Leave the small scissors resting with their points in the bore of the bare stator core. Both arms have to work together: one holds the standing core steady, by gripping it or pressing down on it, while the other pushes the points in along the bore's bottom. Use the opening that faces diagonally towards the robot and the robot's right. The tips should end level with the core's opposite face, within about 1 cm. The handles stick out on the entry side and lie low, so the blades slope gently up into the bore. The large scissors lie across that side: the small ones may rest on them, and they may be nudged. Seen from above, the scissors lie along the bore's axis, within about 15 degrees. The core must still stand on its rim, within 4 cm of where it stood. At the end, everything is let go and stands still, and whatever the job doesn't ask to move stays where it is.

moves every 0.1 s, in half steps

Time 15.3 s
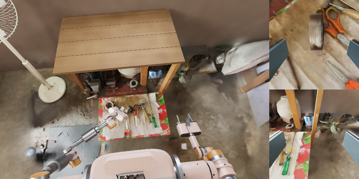C562 R582797354488537592599503512078e613771206 L471847385536581546578501438078e390777290

R383622503472496526500e456544546
R337642499463494531500e442552561
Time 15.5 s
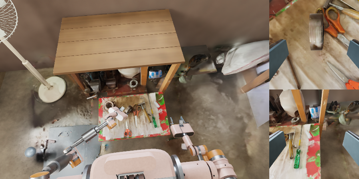C562 R569811354483546587598515512078e609776211 L471847385536581546578501438078e390777290

R294650489459490530500e433556578
R261646476457484526500e425556592
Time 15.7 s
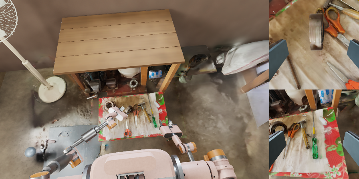C562 R548827352474557578596527511078e602781219 L471847385536581546578501438078e390777290

R243634460456480518500e418552603
R242616448459478508500e413544615
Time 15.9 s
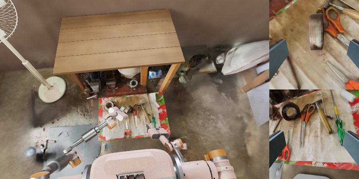C562 R523841348466567566593535512078e594786229 L471847385536581546578501438078e390777290

R258598442466474497500e415534621
R292582443475474486500e416522623
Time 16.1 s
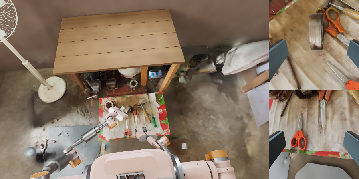C562 R500851341463575555592535516078e585789241 L471847385536581546578501438078e390777290

R338568453484478474500e419510621
R382554471495484467500e423498613
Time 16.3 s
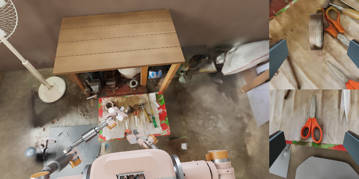C562 R485858337467581548594527519078e577790253 L471847385536581546578501438078e390777290

R424538495505488466500e432490604
R458524516511490467500e444486589
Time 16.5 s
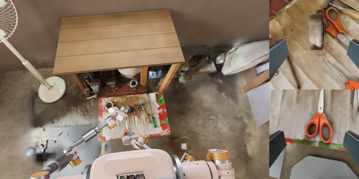C562 R479862336475584549596515523078e571789263 L471847385536581546578501438078e390777290

R481514530515494471500e453484572
R493504531514498479500e465486553
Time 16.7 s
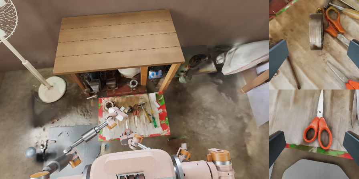C562 R477863339482583553597505524078e567788269 L471847385536581546578501438078e390777290

R498500522509498487500e481490532
R497498510505498494500e491496513
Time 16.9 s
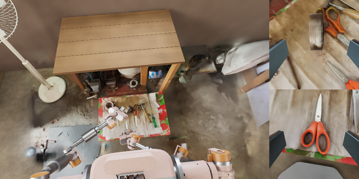C562 R477863341485582555597501525078e565787272 L471847385536581546578501438078e390777290

hold
hold
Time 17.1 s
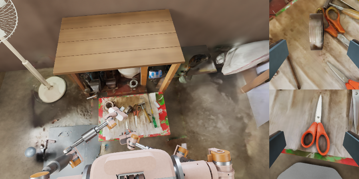C562 R477863341485582555597501525078e565787272 L471847385536581546578501438078e390777290

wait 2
R502512502 L504510504500500500495
R502522502 L507520509500498500495
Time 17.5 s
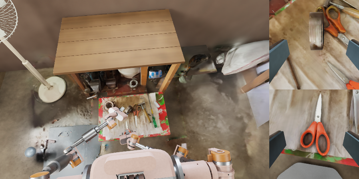C562 R477864341485582555597501525078e565787273 L471848385536582546578501438076e390777290

R502524502500502500500 L509524511500498500491
R500522502 L509522511500500500491e531504495
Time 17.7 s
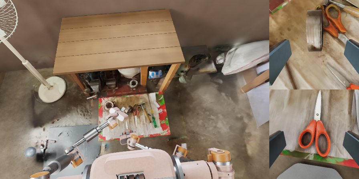C562 R478867342486582555597501524078e564787273 L473852386535582546578500438069e393777290

R500520502e485498489 L507518511500498500491e529504495
R500518502e485498489 L507516511500496500491
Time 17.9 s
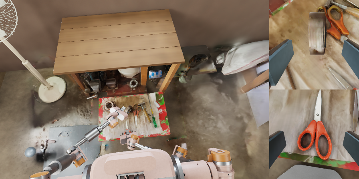C562 R477869342486582556597501524078e563786272 L473853387535581546579501439062e396777290

R500516500500502500500 L505516507500500500491
R500516502 L505514507500500500494
